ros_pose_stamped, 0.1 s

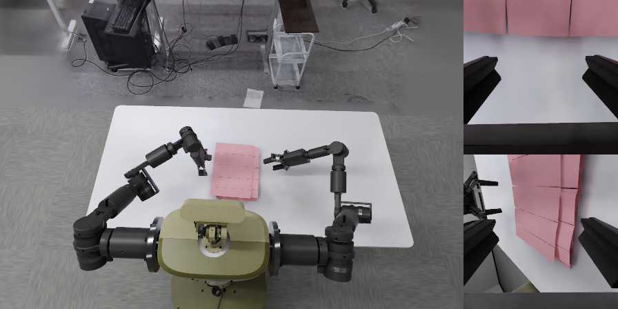R 457 -229 132, 1 78 -62, 0 -62 -78, 76. L 464 91 59, -2 -19 -98, -100 0 2, 76. Camera -142 -41 1379, 46 0 -89, 4 -100 2
right_pose: {position: {x: 0.4567, y: -0.2295, z: 0.1324}, orientation: {x: -0.900, y: 0.004, z: -0.005, w: 0.435}}
right_gripper: {position: 0.0763}
left_pose: {position: {x: 0.4643, y: 0.0906, z: 0.0590}, orientation: {x: 0.703, y: -0.705, z: 0.061, w: 0.072}}
left_gripper: {position: 0.0759}

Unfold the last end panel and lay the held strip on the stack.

right_pose: {position: {x: 0.4567, y: -0.2295, z: 0.1324}, orientation: {x: -0.900, y: 0.005, z: -0.004, w: 0.436}}
right_gripper: {position: 0.0775}
left_pose: {position: {x: 0.4649, y: 0.0913, z: 0.0556}, orientation: {x: 0.702, y: -0.707, z: 0.055, w: 0.062}}
left_gripper: {position: 0.0775}
